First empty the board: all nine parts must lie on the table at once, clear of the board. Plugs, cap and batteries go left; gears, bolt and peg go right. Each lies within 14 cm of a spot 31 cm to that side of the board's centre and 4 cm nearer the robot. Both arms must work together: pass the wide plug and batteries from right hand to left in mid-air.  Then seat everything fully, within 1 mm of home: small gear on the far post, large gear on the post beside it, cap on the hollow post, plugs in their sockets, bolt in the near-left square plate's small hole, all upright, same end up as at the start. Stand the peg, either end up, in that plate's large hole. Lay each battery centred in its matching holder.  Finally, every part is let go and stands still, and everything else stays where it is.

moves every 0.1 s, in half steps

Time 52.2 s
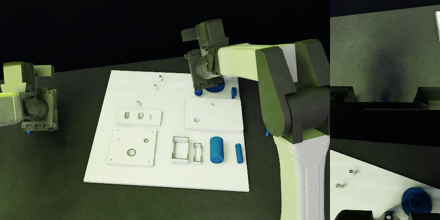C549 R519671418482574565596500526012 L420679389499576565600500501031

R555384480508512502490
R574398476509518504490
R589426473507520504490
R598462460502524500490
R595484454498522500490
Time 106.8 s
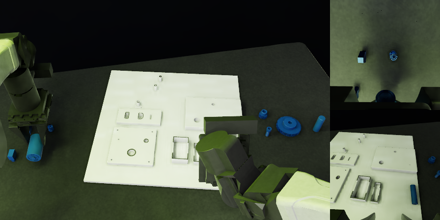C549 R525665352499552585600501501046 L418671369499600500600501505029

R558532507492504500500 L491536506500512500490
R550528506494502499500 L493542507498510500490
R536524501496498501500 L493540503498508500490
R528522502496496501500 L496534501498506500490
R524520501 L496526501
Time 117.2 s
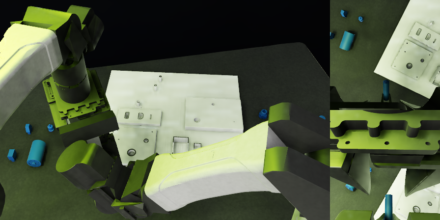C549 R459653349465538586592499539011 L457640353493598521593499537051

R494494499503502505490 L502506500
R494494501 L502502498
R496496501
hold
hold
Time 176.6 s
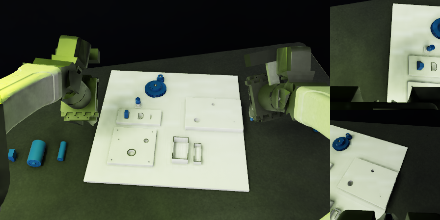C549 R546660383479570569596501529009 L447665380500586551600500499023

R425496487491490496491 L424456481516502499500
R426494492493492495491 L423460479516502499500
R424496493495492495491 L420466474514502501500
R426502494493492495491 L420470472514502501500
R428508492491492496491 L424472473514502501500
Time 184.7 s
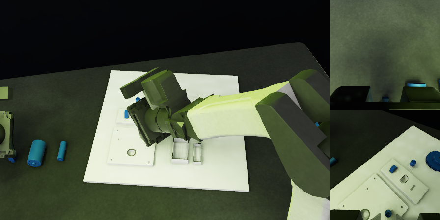C549 R484669375453567557577499564027 L402677366499582557600500502009

R554416476493510496500 L500426502
R574436484493516496500 L506406509506500501491
R591458494493522496500 L516394511508502502491
R598484497491524496500 L522394511508502502491
R602508492489524496500 L546420513
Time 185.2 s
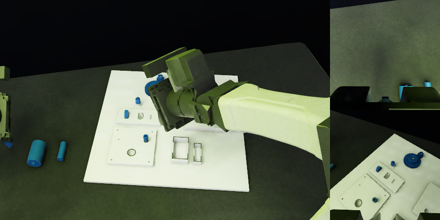C549 R498655376458565563583499556027 L405663369500582557600500500009

R603520486487524495500 L564444517500500500491
R600520487487524495500 L580462520
R567514489490516498500 L557470513
R563510492492514498500 L549480518500496500491
R569510491492514498500 L551490520
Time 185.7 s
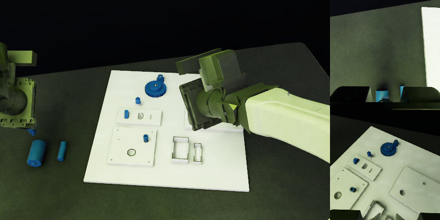C549 R514656376468568566590500544027 L419658372501583556600500497009

R581512492492518498500 L563492531498496502491
R569510491492516498500 L554494527
R565510490492514498500 L556492527
R567512491492514498500 L554492525500496500491
R582512490492516498500 L563492533
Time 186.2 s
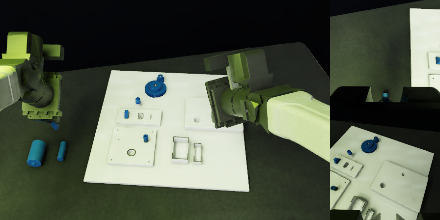C549 R528656377477568570595500532027 L432659377502584554600501496009

R565512488492514498500 L552492527
R563510490492512498500 L556494525500498498491
R565510490492512500500 L556494527
R577512491492516500500 L564492537500496500491
R564512488492514500500 L552492527
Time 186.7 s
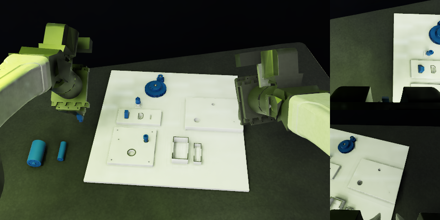C549 R544656378486568572598500519027 L446659384503585553600501494009

R560512487494512501500 L557494523500498500491
R564512488494512501500 L557494523498498500491
R575512490494514501500 L567496534
R559510491494512501500 L550496524
R556510493494512501500 L555496519498498500491
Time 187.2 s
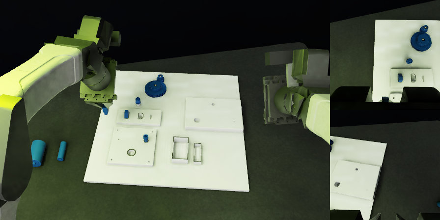C549 R558656378495569573600499508027 L460659389504585552600500492009

R562510496491512502500 L557496521496498499491
R574510498491516502500 L569496534
R561510500491514502500 L553498523
R558506503494512501500 L548512514496498501491
R566502507495512503500 L544524513494498501491
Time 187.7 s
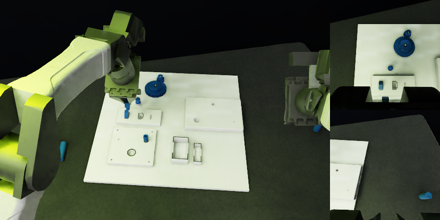C549 R570657378502570571600500497027 L473660394504586551600500491009

R580502510495516503500 L550532524
R588512509496516501500 L535542517
R574522508496512501500 L519542506
R559526510498508502500 L505534503
R548518514 L498528508
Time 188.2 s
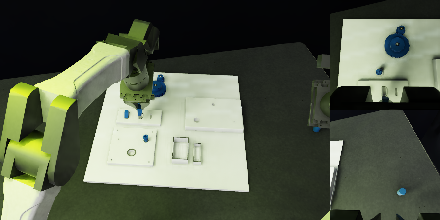C549 R585661377510573568599500486027 L479668395504588547600501491009

R539514518 L498522512
R533512519 L495518513
R527512520504500501500 L497514514
R523512517 L496514511
R520512514 L496512509
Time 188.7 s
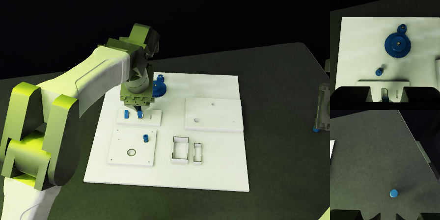C549 R590665378510572569599500485027 L479670395503588548600501492009

R520512514 L496512509
R520514512 L496510509
R518516512 L496508509
R515514509 L494508509
R511510508 L494508509
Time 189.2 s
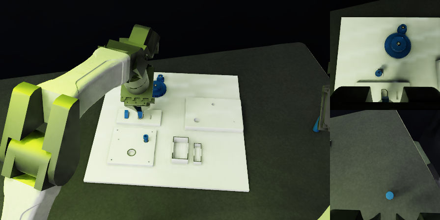C549 R592666379510571569599500485027 L479671395504587549600500492009

R507506507 L496508507
R507508505 L499502506
R505508505 L499502504
R505508505
R505506505
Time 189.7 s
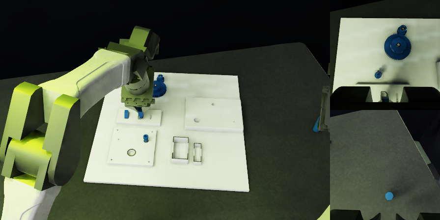C549 R593668379510572569599501485027 L479672396504587550600500492009

R505500505
R505494507
R503492507
R501494504
hold
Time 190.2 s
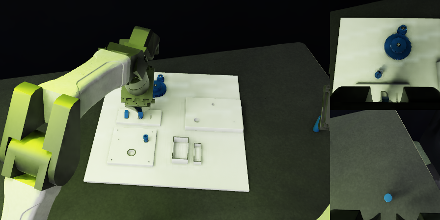C549 R593667380510571569599501485027 L479672396504587550600500492009

hold
hold
R500506508500500500509 L496498499
R502510519500500500509 L494498501
R502516531500500500505 L494496501
R503518535 L494496501
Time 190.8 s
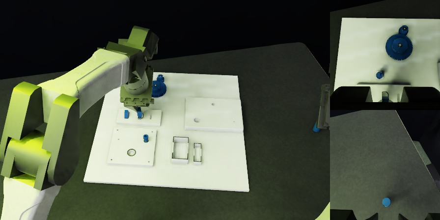C549 R594669382509572569599501485036 L478672396503587550600500493009

R502512529 L498496500
R499512524 L498496500
R500512520 L500496498
R500516518 L500496498
R499514514 L500496498
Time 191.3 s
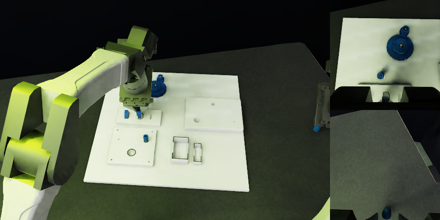C549 R595672386509572569599501486036 L478672397503587550600500493009

R500514508 L500496498
R498514508
R499514506
R497516504 L500496498
R496518501 L500496500
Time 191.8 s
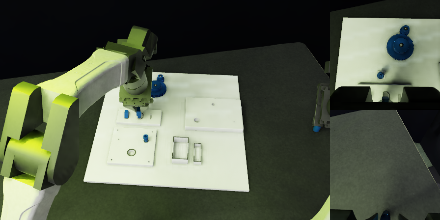C549 R596673388509571570599501486036 L478672396503587549600500493009

R494516499
R493514496 L502496500
R493512495 L502496502
R493514493 L502496502
R493514493 L502496502
R493514493 L502496502
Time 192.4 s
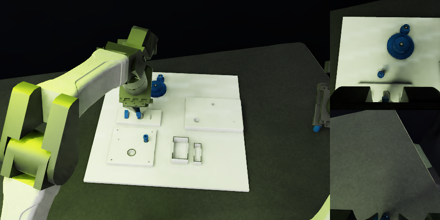C549 R596674389510570571599500486036 L478672396503587549600501493009

R491514492 L502496502
R494514491 L502496502
R496512491 L502496502
R497508493 L502496502
R498502498 L502496502
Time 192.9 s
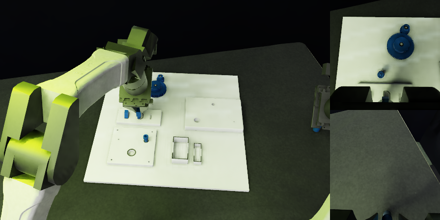C549 R595675388510571569599501485036 L478672396503587549600501493009

L502496502
hold
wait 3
R500500500500500498464 L502500502
R500498500500500498464 L504504503501496496491
R500498500500500500478 L504506503
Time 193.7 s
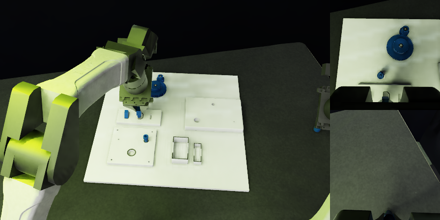C549 R595675388510572569599500485013 L478671397503587550600500493009

R500498500500500500487 L502510500
R500498500500500500487 L502512500
R500498500500500500487 L502514500
L502516500
L500518500
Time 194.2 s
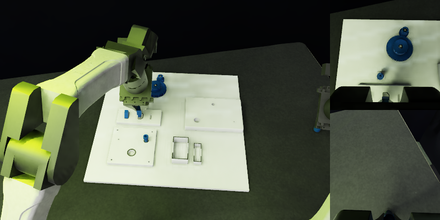C549 R595675388511572569599500485013 L478671397504586550600500493009

L500520498502498498491
L500524498506496499491
L501524496509496498491
L500512498513498498491
L500514498513498498491
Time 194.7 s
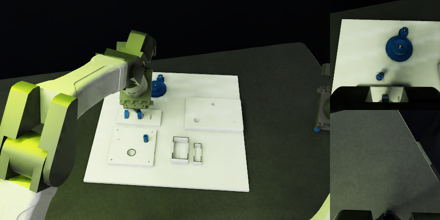C549 R595675388511572569599500485013 L479673397505584554600498493010

L500516500512498500491
L500518500508496502491
L498520500506496501491
L498514500505496503491
L496514499
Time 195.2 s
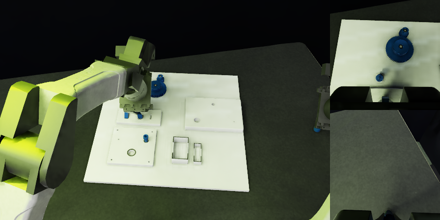C549 R595675388511572569599500485013 L479675397506582557600497493010

L496508499
L496506499
L496506499
L496506499
L496506499
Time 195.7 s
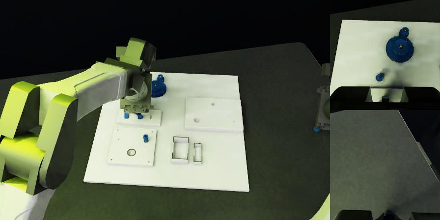C549 R595675388511572569599500485013 L479676397505581558600499493010

L496506499
L496506499
L498506498
L500504498
L500506498
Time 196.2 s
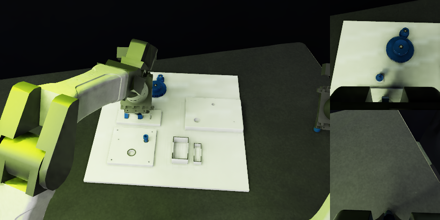C549 R595675388511572569599500485013 L479676397504581559600500494010

L500504498
L500504498
L500504498
L500504498
L500504498
L500504498
R500488500 L500502498498500500517
R500476500 L500498498498500500517
R500454498 L500500498498500500516
R502430502
R493408505505496497490 L499490496
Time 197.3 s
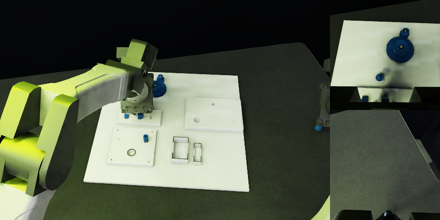C549 R594670387510573568599501485013 L479676397504581559600499494025

R479402504505494497490 L499480494
R474422499502494498490 L499476494
R449452490498488500490 L498460489
R432478483494486501490 L498442487
R418488480492482500490 L500426488
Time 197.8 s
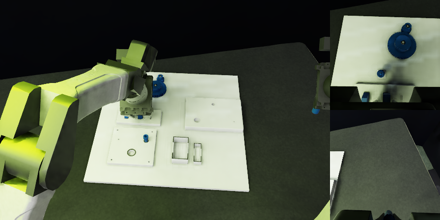C549 R585656387506572570600500492013 L478677395503583556600500495025

R412494479494482499490 L489406482
R415504475494482499490 L478388479507500497500
R416512471494484501490 L469382471507500497500
R418514474494484501490 L447410461500500498500
R419512478494484499490 L427448447494500501500
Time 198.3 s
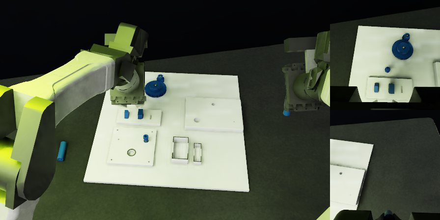C549 R567655384495574568600499508013 L473662392503581559600499497025

R418508480496484499490 L417476437487500502500
R448508486498490500490 L441488450489504502500
R448510484498490500490 L448480455492506500500
R442510482496490497490 L449472457496506499500
R426510481496486497490 L439470449496506499500
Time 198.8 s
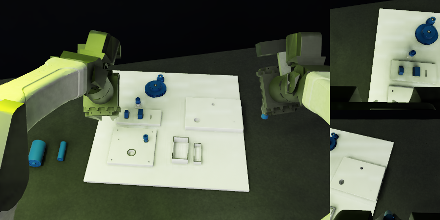C549 R552655381488575565598499519013 L458664382499586551600501501025

R442508484496488499490 L454466464498506498500
R448508484498490500490 L449468468498506498500
R444510483496490499490 L446474463498506498500
R428508482496486497490 L437480449494508499500
R443508487498490500490 L452476464498506500500
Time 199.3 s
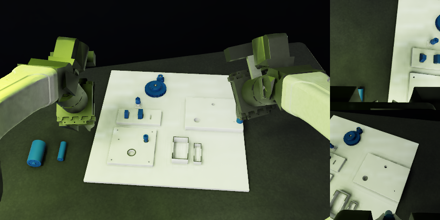C549 R537655378481577561595499531013 L445664374497588548600501504025

R445506489498492500490 L455482469500508500500
R443504491498490500490 L456492465500508498500
R427504490498486498490 L449502457498508498500
R414502491498482500490 L451506470500508498500
R413500495498484500490 L462504486506508499500
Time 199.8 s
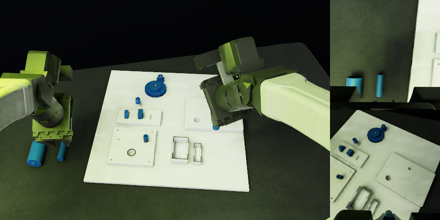C549 R523655374474578557591499542013 L434668366496591542600502505025

R416502500498486500490 L478504496511510498500
R417506498498486500490 L489496502511510498500
R415506497498486500490 L496486507513510496500
R415506497496486499490 L495478513513508498500
R413504497498484500490 L499476514513508498500
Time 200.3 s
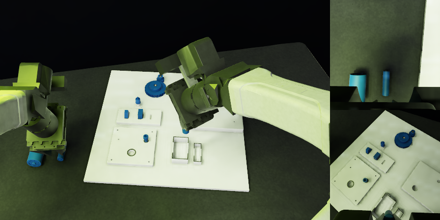C549 R505655371467579552584499554013 L431672363497591542600502504025

R413504497498484500490 L502474513511508498500
R415506495498484498490 L504474511511508498500
R413510495496484497490 L502474509509508498500
R413512495496484497490 L502474509509506498500
R413514495496484499490 L502474509509506498500
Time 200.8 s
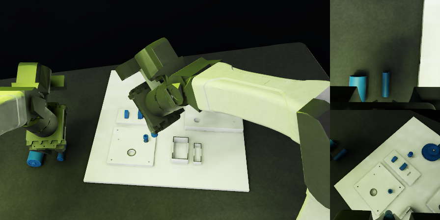C549 R487655368461580545575499566013 L431672364498590544600501503025

R423530497496486499490 L502476509508504500500
R435544497496488499490 L501484506504504499500
R449552500498490500490 L502494502
R456544506500494502490
R465536513503496505490
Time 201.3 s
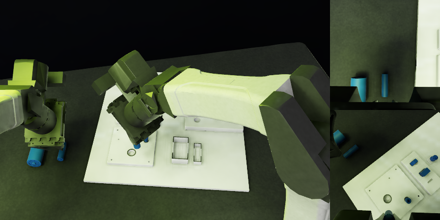C549 R478662365461583539570500571013 L431669365500589546600500500025

R472532517505498507490
R478532516505500507490
R483536513
R488542508
R491546506
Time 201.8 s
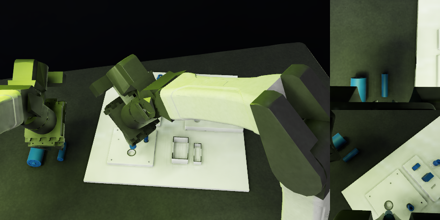C549 R476664367459582541570500571013 L431669365500588547600500500025

R491546504
R491544504
R491536504
R493530505 L498504498
R491526504 L498504498
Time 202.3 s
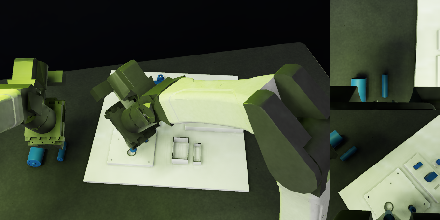C549 R476667367459582541570500571013 L431669365500588547600500500025

R493524503
R493526503
R496526501
R496522501
R496514499
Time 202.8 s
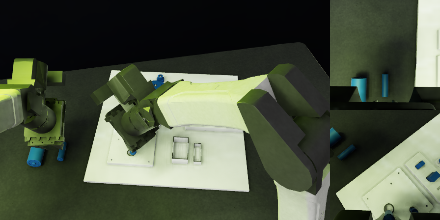C549 R475670367459582540570500571013 L431669365500589547600500500025

R495502503
R495496503
hold
hold
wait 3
R502502500500496498490 L500508508500500500505
